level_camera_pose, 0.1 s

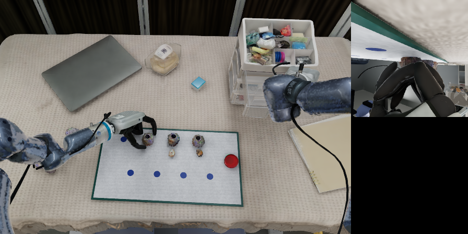R 332 720 469, -21 98 -2, 45 12 88, 38, tips -17 94 117, -31 129 135, -30 80 81, -46 82 72, -61 84 62. L -72 851 392, 74 48 -47, 52 4 85, 49, tips 24 93 118, 42 136 132, 35 83 74, 52 79 71, 66 78 58. Camera 871, 1 87 49, 100 -1 0
R583680367479598498545512588038t500500500i500500500m500500500r500500500l500500500 L482713348574548453552504585049t500500500i500500500m500500500r500500500l500500500

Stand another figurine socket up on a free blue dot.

R583681367479598497545512588015t502504493i501491498 L482712348574548453552503585058i500501500
